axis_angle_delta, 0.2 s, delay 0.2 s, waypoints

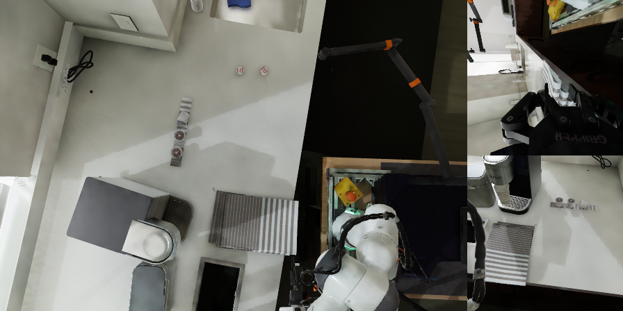R 252 114 62, 5 -93 -36, 0 36 -93, 47. Camera 508 -186 1429, 0 -8 -100, -100 -4 0

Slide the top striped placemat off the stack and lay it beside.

position: 0.2 -1.8 -0.6; rotation: 0.65 -0.38 0.65 0.5; gripper: 4.6
